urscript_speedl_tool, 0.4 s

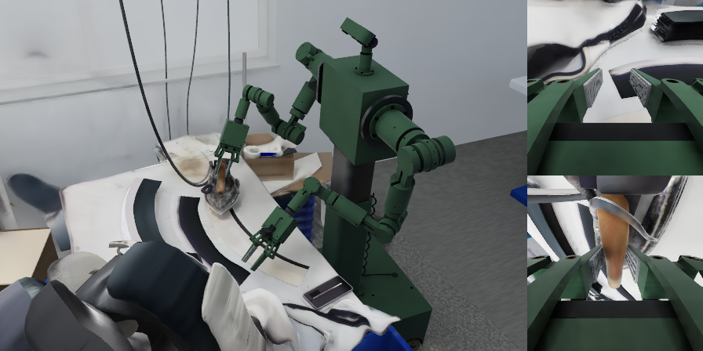R -171 1166 1729, -32 89 -33, 93 37 7, 33. L -47 1247 1290, -62 64 -45, -59 0 81, 44. Camera 1316, 0 56 83, 100 0 0

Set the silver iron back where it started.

speedl(in_tool([0.182, -0.033, -0.048, -0.04, -0.05, -0.12]), a=5) # right
rq_move(255) # right
speedl(in_tool([0.000, 0.000, 0.000, 0.00, 0.00, 0.00]), a=5) # left
rq_move(120) # left
